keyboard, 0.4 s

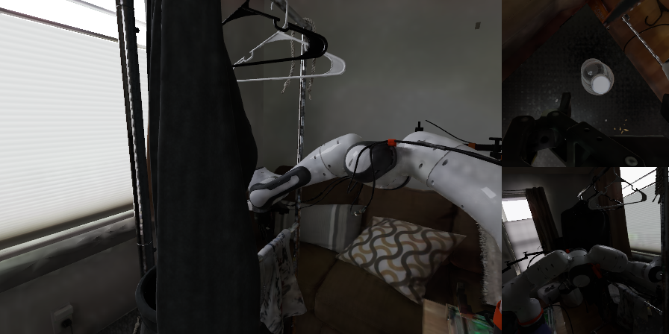R 72 530 978, 15 99 3, 22 0 -97, 85. Camera 838, 0 19 98, 100 0 0

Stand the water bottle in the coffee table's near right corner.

> x1
